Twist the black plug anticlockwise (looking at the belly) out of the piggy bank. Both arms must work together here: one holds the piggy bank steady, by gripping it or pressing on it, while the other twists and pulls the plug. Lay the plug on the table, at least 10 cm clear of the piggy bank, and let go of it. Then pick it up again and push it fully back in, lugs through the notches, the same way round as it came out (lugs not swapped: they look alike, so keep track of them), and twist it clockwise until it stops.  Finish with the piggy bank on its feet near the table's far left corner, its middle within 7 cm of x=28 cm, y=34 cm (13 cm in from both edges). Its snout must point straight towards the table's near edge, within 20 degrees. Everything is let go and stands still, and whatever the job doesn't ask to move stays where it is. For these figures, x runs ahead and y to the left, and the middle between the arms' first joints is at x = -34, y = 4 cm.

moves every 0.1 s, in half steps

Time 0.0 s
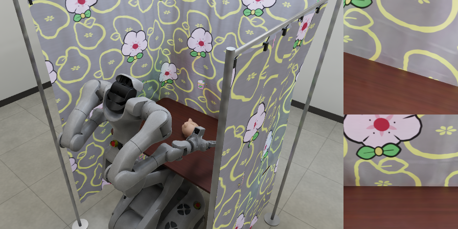C534 R557767582561536571576499436119e435727472 L457772665560537571580470448119e363729532

L510500497502504501500e500506504
L538504491505514498500e500522517
L576508482510528497500e499546536
L604512474516538498500e500566556
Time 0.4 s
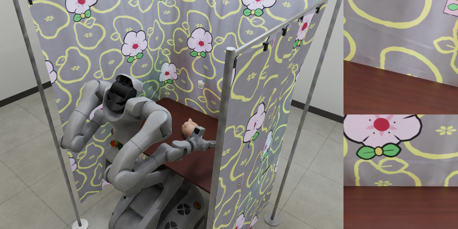C534 R557767582561536571576499436119e435727472 L468773661570533563571472436119e363735536

L623516464520548499500e502578572
L632522452521556502500e509584587
L625530447522558504500e514584598
L611540446523558507500e518576603
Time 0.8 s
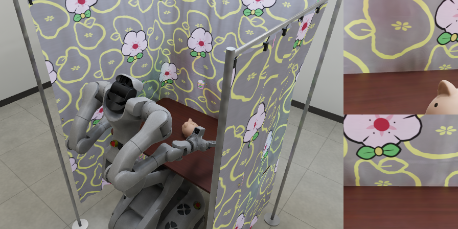C534 R557767582561536571576499436119e435727472 L492780651589528536541484410119e365750553

L590546451524556511500e522566605
L566548461520550514500e523554601
L547546473516542515500e521542590
L529536486513530511500e518528569
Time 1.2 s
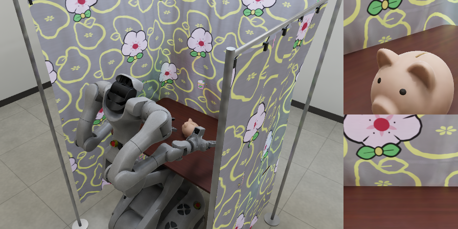C534 R557767582561536571576499436119e435727472 L504791642593535509510498401119e369760570

L515520495508518507500e511516543
L507508498503508503500e505506519
hold
hold
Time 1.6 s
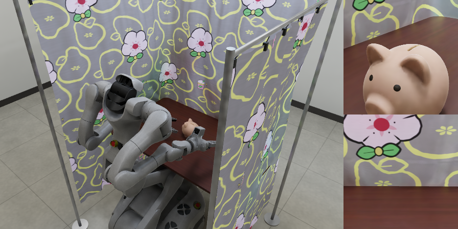C534 R557767582561536571576499436119e435727472 L506792642593536504505500400119e370762576

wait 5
L521506502500508500500
L542510503500518500500
L559510508503524499500
L568508507503528499500
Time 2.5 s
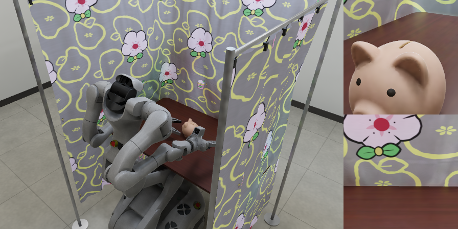C534 R557767582561536571576499436119e435727472 L514796641592537492491500400119e375765589

L567504504501528498500e529502625
L561502504501528496500e527492624
L541508509504520500500
L535500505503516499500
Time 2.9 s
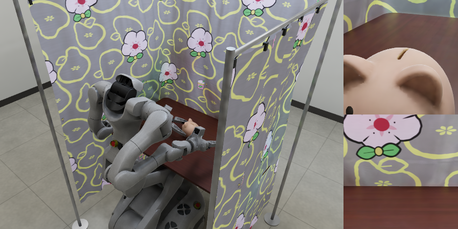C534 R557767582561536571576499436119e435727472 L525799641590537476474500403119e381765608

L519494501501508498460e508490540
L507492505501502498460e496492522
L500496504503500499460
L502496501501500498460
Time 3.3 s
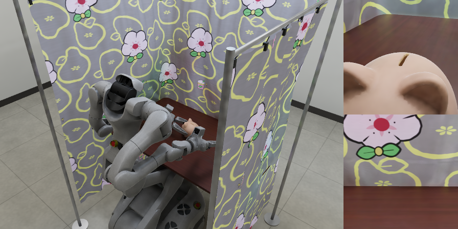C534 R557767582561536571576499436119e435727472 L526798641589537473471501404103e382764612

L502496501501500498460
L502496501
L502496501
hold
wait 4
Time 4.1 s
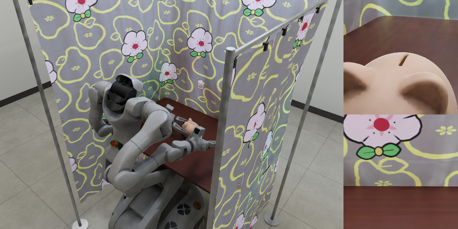C534 R557767582561536571576499436119e435727472 L526798641589536474471501404103e382764612

R499500502500500500460 L499478502488494498490
R499498504501500503460 L499456504479488494490
R493492512505498510460 L497442503464484488490
R488484521508498518460e515526506 L497434501454480485490e491508462
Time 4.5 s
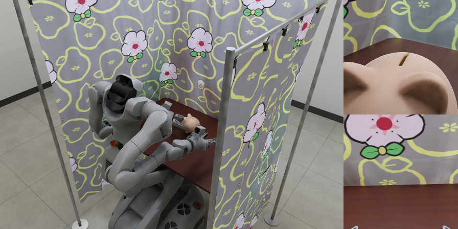C534 R555767583558537572577504436053e436730474 L526787642594525476480484403103e382765607

R481474531513496527460e523550519 L496440500450480481490e491508451
R476468540516496532469 L492452503450480481490
R476464545518496532484 L495458502450480479490
R478462545518496532500 L496456500451480477490
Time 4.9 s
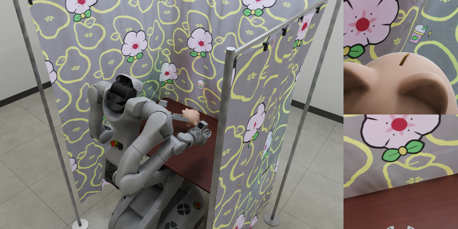C534 R551761590548541578574529439007e444743480 L525776643599503485488454412103e383767595

R474464546517494534500e618616554 L497456503450482479490
R469460552517492539500e627622592 L497458503450486481490e520504437
R468454556521492540500e635602573 L497456503453488482490e518502443
R466450560522490543500e635570533 L494460504456488487490
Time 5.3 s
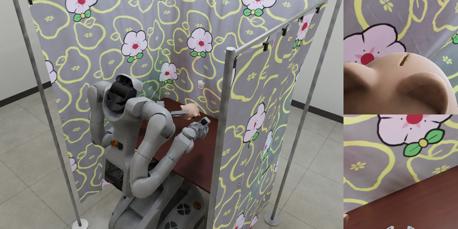C534 R546757598537542583567550445007e460757485 L525767644599486497488429431103e387768583

R464448559523490545500e631544499 L495460502454488491490
R468450556523490547500e617526485 L495458502455490495490
R487470534512496530500e578514487 L496474499473496498490e501496475
R504492512503500510500e534504496 L500490496493500497490e476498506
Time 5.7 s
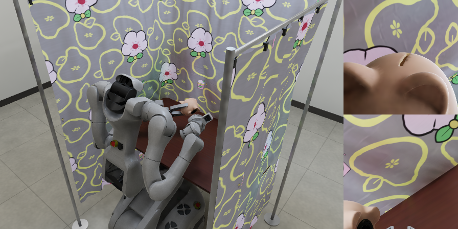C534 R541750606524539589556570455007e477762485 L524759645598483506488415449103e391768573

R501498503e509502499 L499508497e471498514
R488486519509498516500 L497488501481496504490
R488486519507498516500e523502496 L497486501481496504490e501496481
R502494507e517500494 L498490493492500499490e483498500
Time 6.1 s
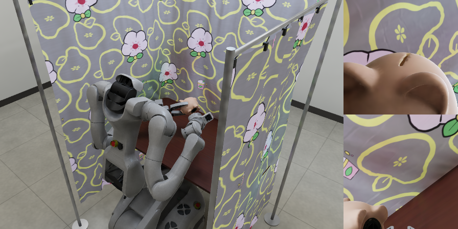C534 R540748608520538590551575457007e479762484 L524757645598484510490411456103e390767572

Re506500496 L499504497e473498513
R488486519509498516500 L497488501481496504490
R488486519509498516500e516500498 L497486501481496504490e503496482
R502496507e513498494 L500488496494500500490e485498501
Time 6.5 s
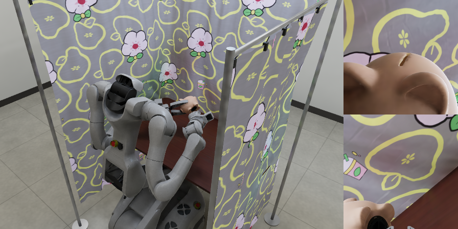C534 R539746611517536592546579461007e481762484 L524755645598486512492407464103e388767571

Re506498496 L499504497e475498516
R488488519507498516500 L498488499481496504490
R488488519507498516500e516500498 L497488501479496505490e506496479
R500494506e513498494 L500488496494500500490e487498501
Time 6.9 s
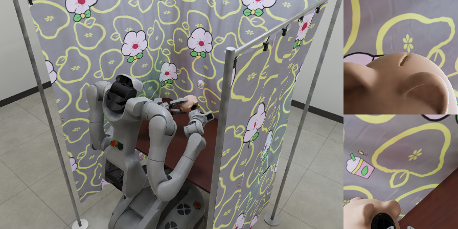C534 R537745613514534593542583463007e483762484 L523754645598489515494404472103e388766570

Re506498496 Le473498515
R486486518507498516500 L496484500480496503490
R486486518507498516500e513500499 L497486501479496505490e499496485
R502496507502500505500e510498495 L500490496e478496507
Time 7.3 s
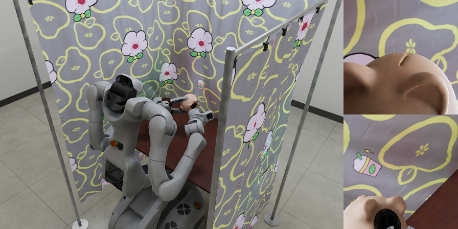C534 R536743615511532594537587466007e484762483 L523751646598492518496402480102e386766569

R488486519509498516500 L497486501481494505490
R489486517509498516500e511500500 L497486501481494505490e494496487
R489480524509498521500e519500496 L497470501475492503490e498494484
R488486519507498516500e516500498 L495488502481494505490e487496495
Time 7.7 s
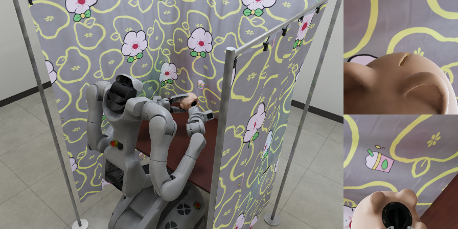C534 R533740619506528596526592472007e486762483 L523748646597499523500400496102e385765568

R488482525509498521500 L495474502473492503490
R488486519509498516500e509502505 L497484503480494503490e491496495
R488480525511498521500 L496470505474490501490e498496489
R483482528510496523500 L494476504471488504490
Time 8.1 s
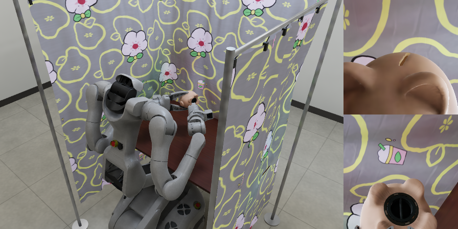C534 R530737623500522598513597479007e487763484 L522744646596506528502401514102e384764566

R496486516506498513500e513500499 L494480504483492500490e493498497
R497488514506500511500e514496491 L496482505485492499490e486500509
R494494510503500508500 L497492501491496501490
L497494501
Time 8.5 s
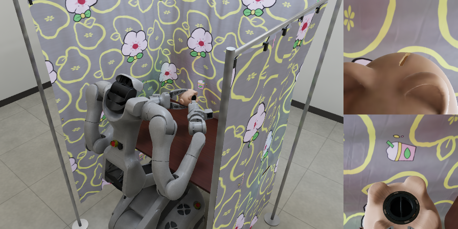C534 R529735626499518598507598482007e489763484 L522741646595509531501403524102e384764565

hold
hold
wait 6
R508500512
R516502525
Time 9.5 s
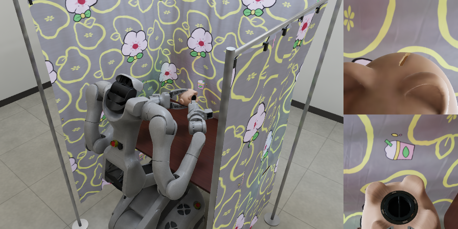C534 R529736627498519598506598482007e491763485 L522741647595509531501403523102e384764566

R528502539502498501500
R535504543e561504519
R523498528e549496502
R518500526
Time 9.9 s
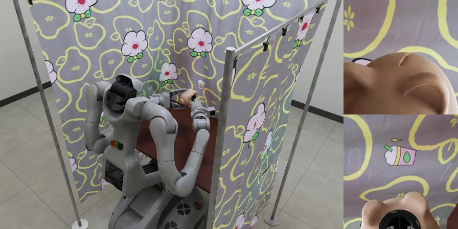C534 R533737634497518598506598482007e499764488 L522741647595509531501403523102e384764566

R516502530
R520498531
R514496518
R507498516e519496501
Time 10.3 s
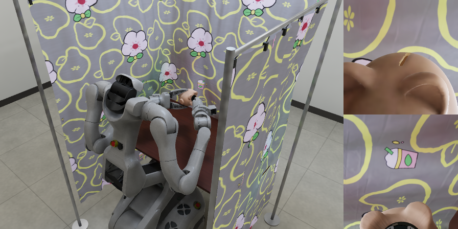C534 R535737639496518598506598482007e502765492 L522741647595509531501403523102e384764566

R502502516e518496498
R504500512
R503498510
R501500509
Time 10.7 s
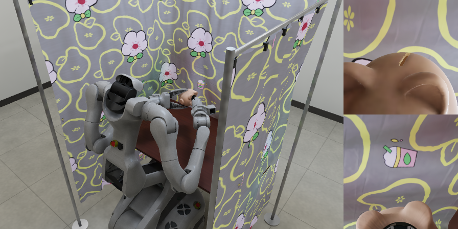C534 R534738641496518598506598482007e504764492 L522741647595509531501403523102e384764566

R502498505
R502496505
R499496508e509498499
R498496510e510498497
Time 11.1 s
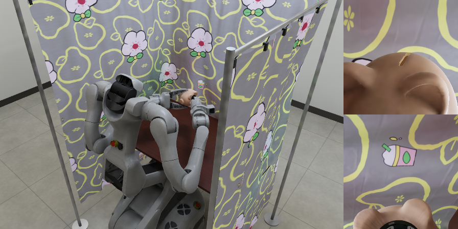C534 R533738642497519598506598482007e504764492 L522741647595509531501403523102e384764566

R499496508
R500496504
R501496503
R501496503
R501496503
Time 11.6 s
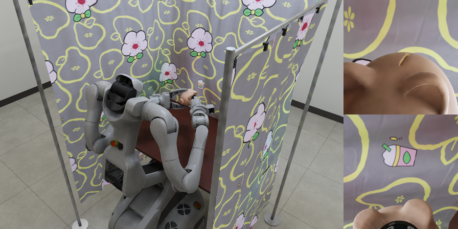C534 R533738643497518598506598482007e505764492 L522741647595509531501403523102e384764566

R501496503
hold
hold
R500498500500500500493
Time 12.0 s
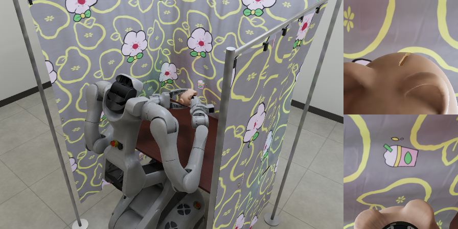C534 R533738643497518598506598482004e505764492 L522741647595509531501403523102e384764566

R500498500500500500493
hold
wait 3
R500498500512496485500
R500498500527492470500
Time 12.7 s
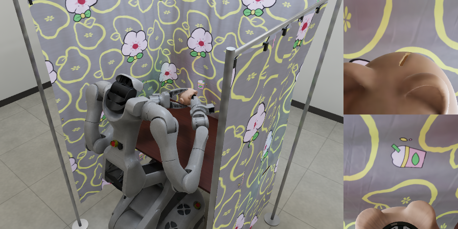C534 R533737644497512599514598489001e504764491 L522740647595508531501403523102e384764566

R497504497531490465500 L501506498
R498504495530492467500 L501506498
R498504495530490467500 L499506497
R497504497530490467500 L498506499
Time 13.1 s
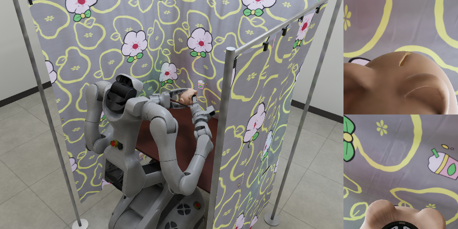C534 R533737643491491599540591512001e501764489 L522740647595508531501403523102e384764566

R497502497530490467500 L499506502
R498498499530490467500
R498498499532490467500
R499496497533492465500
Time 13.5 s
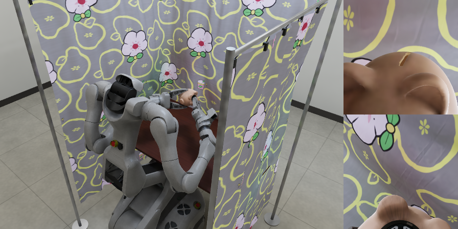C534 R532737643480473594560573534001e503765493 L522741647595509531501403523102e384764566

R499496497533492465500
R498494499533490465500
R501494498519494479500
R503494499507498494500
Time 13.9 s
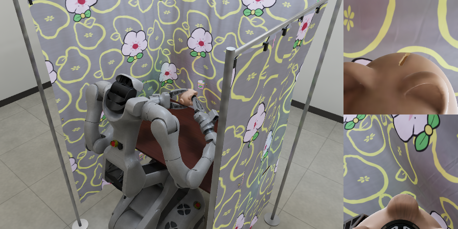C534 R532737642469463587569554548001e507766500 L522741647595509531501403523102e384764566

R504494495
R505494493
R505494493
R504496495
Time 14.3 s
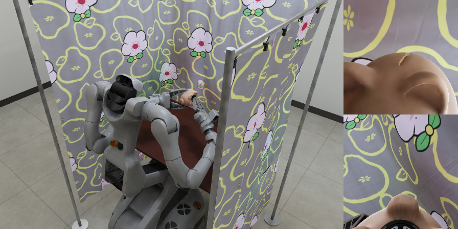C534 R532737642469463587570554548001e507766500 L522741646595509531501403523102e384764566

R504496495
R504494495
R504494495
R503496497
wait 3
R505496491
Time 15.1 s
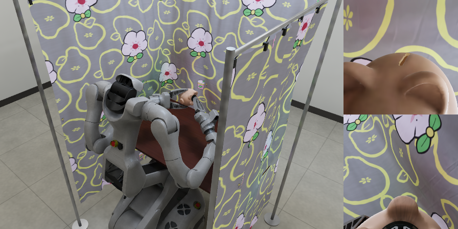C534 R533736641469462587569553548001e508766499 L522740647595508531501403523102e384764566

R512496485
R520500476496500499500
R528508472493502497500
R530546471475504486500
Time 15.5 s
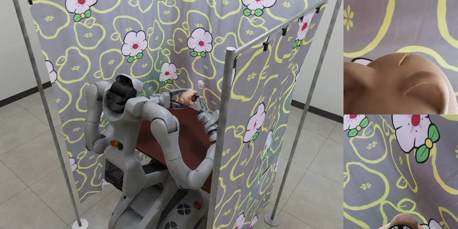C534 R538734636469464588572553546001e511764495 L522741647595509531501403523102e384764566

R537578471457508477500
R535594475451510472500
R528598477450510474500e529458442
R530600477451510472500e526462454
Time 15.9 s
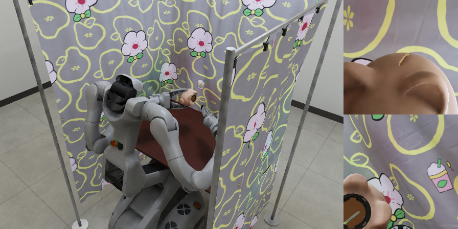C534 R547749631473498596584549524001e518755483 L522741647595509531501403523102e384764566

R530600477451510472500
R532598478451512472500
R533598476451512472500
R534596472451510471500
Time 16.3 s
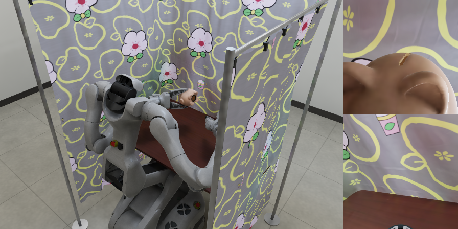C534 R554766627484534593593536502001e525748478 L522741647595509531501403523102e384764566

R536592473451510471500
R540590475453512471500
R540590475453512471500
R542594475454510469500
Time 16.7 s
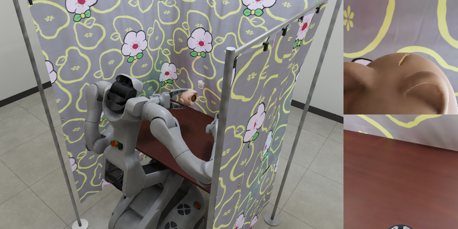C534 R560786622500564577598516486001e534744482 L522741647595509531501403523102e384764566

R550594476455510468500
R540574485472508478500
R530552499490504488500
R519548496496502494500
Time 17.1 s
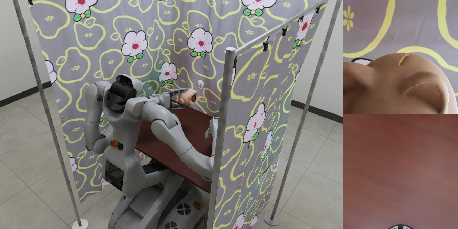C534 R565801620511575565598502481001e538744488 L522741647595509531501403523102e384764566

R510534497e501494492
R506522496e505492493
R509512493
R509508493
